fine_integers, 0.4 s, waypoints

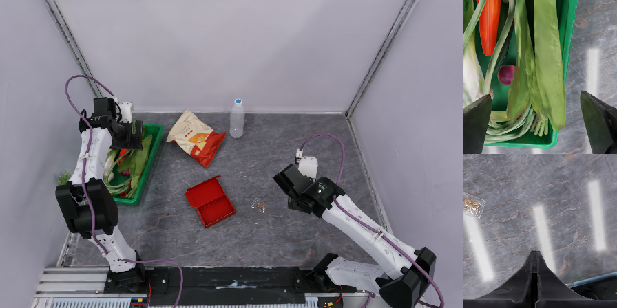R 207 -214 186, 58 -21 -79, -18 -98 13, 0. L 421 370 177, 53 -2 -85, -4 -100 0, 85. Camera -160 16 981, 56 -2 -83, 0 -100 2
20717,-21440,18612,28058,-1932,9248,0,42094,36962,17735,30090,-590,8585,8494

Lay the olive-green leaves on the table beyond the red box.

19268,-27443,22408,27331,-4723,10564,0,43443,37359,17321,29825,-828,9056,8540
